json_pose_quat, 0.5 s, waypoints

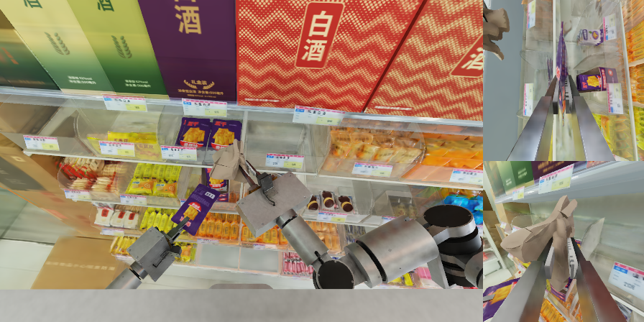R 399 -9 448, 84 54 -3, 54 -84 0, 13. L 325 156 284, 81 -57 -12, -14 1 -99, 6. Base. Camera 84 2 906, 59 0 -81, 0 -100 0
{"right": {"position": [0.399, -0.009, 0.448], "rotation": [0.194, -0.688, -0.202, -0.669], "gripper": 0.013}, "left": {"position": [0.325, 0.156, 0.284], "rotation": [0.283, -0.367, 0.654, -0.598], "gripper": 0.006}, "base": [0.000, 0.000, 0.000]}

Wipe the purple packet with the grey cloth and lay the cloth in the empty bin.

{"right": {"position": [0.372, 0.078, 0.403], "rotation": [0.227, -0.710, -0.270, -0.609], "gripper": 0.000}, "left": {"gripper": 0.000}}
